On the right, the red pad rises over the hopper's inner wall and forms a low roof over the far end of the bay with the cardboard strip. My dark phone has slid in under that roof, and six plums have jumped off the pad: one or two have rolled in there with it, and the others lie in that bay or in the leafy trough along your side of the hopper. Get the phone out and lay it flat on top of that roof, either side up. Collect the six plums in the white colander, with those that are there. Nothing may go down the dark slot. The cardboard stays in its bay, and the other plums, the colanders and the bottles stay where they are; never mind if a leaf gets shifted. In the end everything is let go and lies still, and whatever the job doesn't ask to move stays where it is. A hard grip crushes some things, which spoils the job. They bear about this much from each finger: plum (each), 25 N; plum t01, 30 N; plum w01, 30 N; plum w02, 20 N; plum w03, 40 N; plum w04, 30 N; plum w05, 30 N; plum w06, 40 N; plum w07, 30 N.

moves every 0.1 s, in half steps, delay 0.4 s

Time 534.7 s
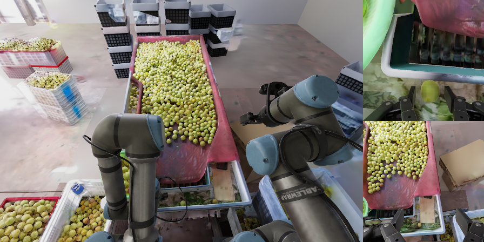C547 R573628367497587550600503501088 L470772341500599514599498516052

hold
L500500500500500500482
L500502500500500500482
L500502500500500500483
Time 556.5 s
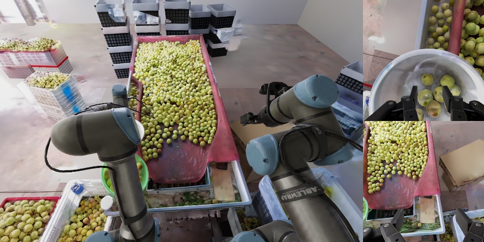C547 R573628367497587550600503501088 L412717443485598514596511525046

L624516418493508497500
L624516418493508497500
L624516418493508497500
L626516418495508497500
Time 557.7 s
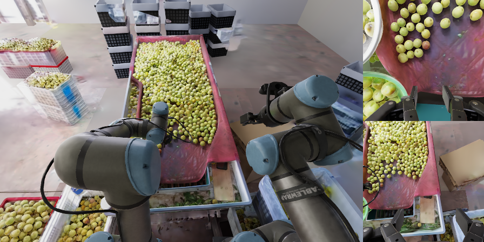C547 R573628367497587550600503501088 L476720399493600503599506509046

L624520416493508497500
L624520418493508497500
L624520418493508497500
L626520416493510497500
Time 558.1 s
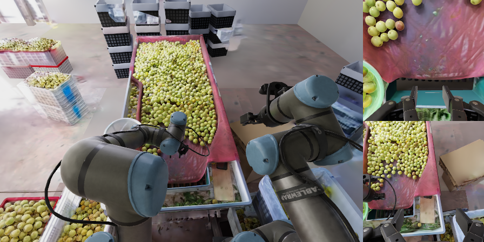C547 R573628367497587550600503501088 L499723384495600500600505503046

L624520416493508497500
L624520416493508495500
L624520418493508495500
L614534422493508497500
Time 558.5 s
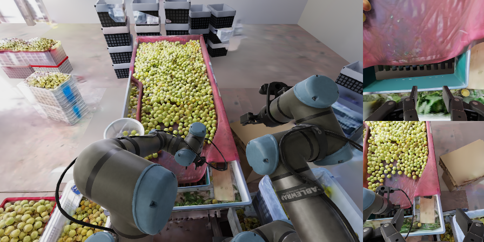C547 R573628367497587550600503501088 L521727369497600496600503497046

L603546428496508499500
L568570448
L541582465498502498500
L513596482
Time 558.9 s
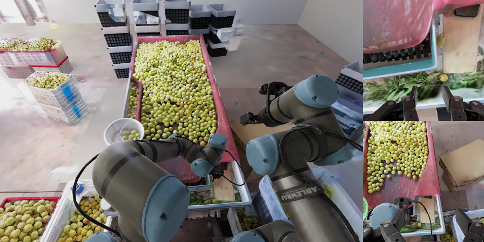C547 R573628367497587550600503501088 L544731354499600491600500492046

L506598485
L502594487
L500586488
L501566492
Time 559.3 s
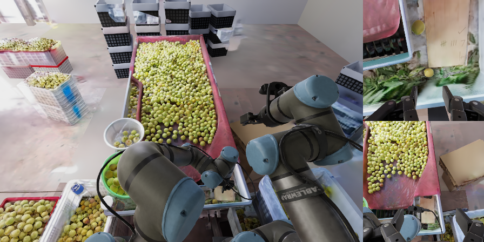C547 R573628367497587550600503501088 L556744345500599490599499489046

L501548494
L501522496
L502508498
hold
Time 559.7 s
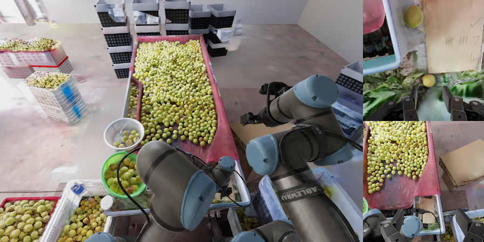C547 R573628367497587550600503501088 L556761343500599489599499489046

hold
L502512498
L502526498500502500500
L502532498
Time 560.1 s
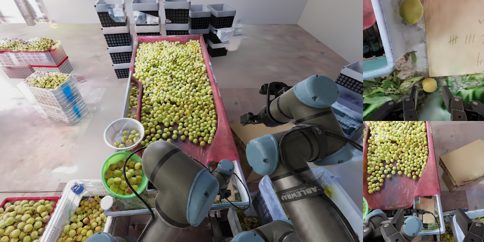C547 R573628367497587550600503501088 L556765342500599489599499489046

L502528498
L502522498502502500500
L502522498
L502512498
L500506498
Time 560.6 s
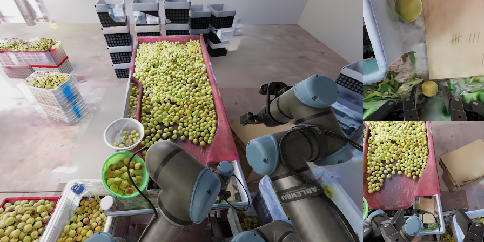C547 R573628367497587550600503501088 L556769342500599489599499488046

hold
hold
hold
L500500500500500500483
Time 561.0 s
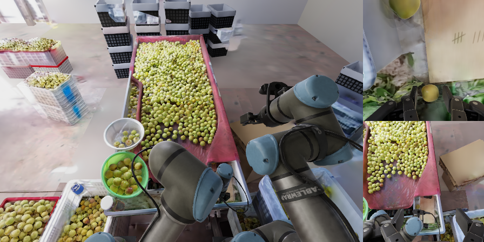C547 R573628367497587550600503501088 L556773341500599490599499487046

L500500500500500500483
L500500500500500500483
hold
hold
hold
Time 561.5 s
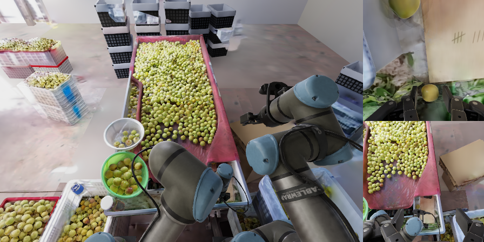C547 R573628367497587550600503501088 L556773341500599490599499487039

L500480502
L501462504
L501426508
L500406512
